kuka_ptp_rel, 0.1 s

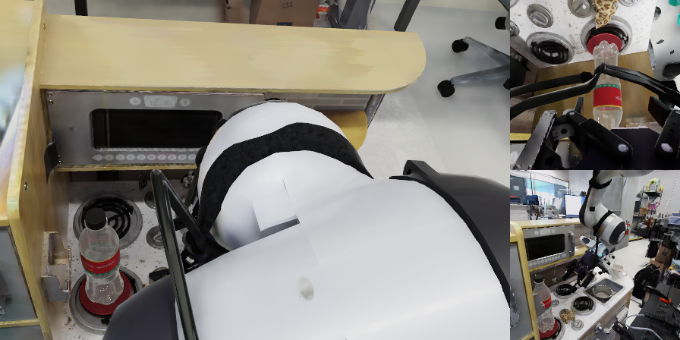R joints 35 42 -35 -118 95 118 -144, 586 159 198, 18 71 -68, -97 24 -1, 84. Camera 155 205 949, 61 -23 -76, -14 -97 18

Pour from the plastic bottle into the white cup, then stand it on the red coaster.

; hold
